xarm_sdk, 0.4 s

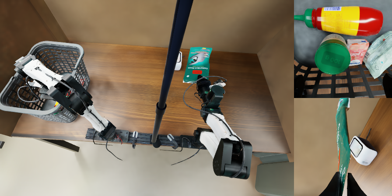R 327 -233 206, 98 14 -15, -9 -36 -93, 11. L 172 540 185, 8 6 -100, 100 -7 7, 91. Camera -188 46 881, 47 2 -88, 8 -100 2
right.set_servo_cartesian([326.8, -233.0, 205.7, -99.4, -19.6, -78.7])
right.set_gripper_position(88)
left.set_servo_cartesian([172.3, 540.0, 184.6, 175.9, -3.6, 86.4])
left.set_gripper_position(754)

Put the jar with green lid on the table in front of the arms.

right.set_servo_cartesian([324.9, -240.9, 178.4, -101.7, -8.9, -79.7])
right.set_gripper_position(0)
left.set_servo_cartesian([160.4, 531.7, 138.9, 180.0, 0.7, 81.3])
left.set_gripper_position(759)
